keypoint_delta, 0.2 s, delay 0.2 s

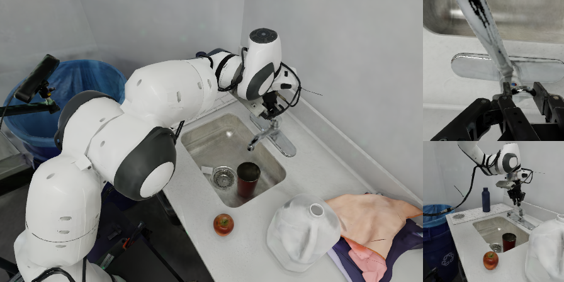R 195 718 672, 20 97 14, -59 0 81, 32. Camera 874, 0 79 61, 100 0 0

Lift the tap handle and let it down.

R529485522458506509495506458
